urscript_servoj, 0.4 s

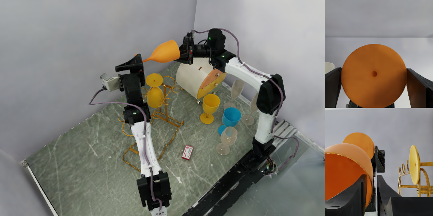R joints -2 105 95 10 -52 92, 496 -172 411, 66 75 1, -1 2 -100, 10. L joints -28 114 119 -6 2 -89, 522 -7 452, 87 -49 -2, 1 -1 100, 75. Camera -65 369 1153, 43 -37 -82, -65 -76 0
servoj([-0.0379, 1.8298, 1.6550, 0.1769, -0.9008, 1.5987]) # right
rq_move(226) # right
servoj([-0.4898, 1.9908, 2.0697, -0.1063, 0.0380, -1.5614]) # left
rq_move(34) # left

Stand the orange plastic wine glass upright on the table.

servoj([-0.0379, 1.8299, 1.6552, 0.1754, -0.9007, 1.5989]) # right
rq_move(255) # right
servoj([-0.4898, 1.9908, 2.0697, -0.1084, 0.0383, -1.5574]) # left
rq_move(72) # left
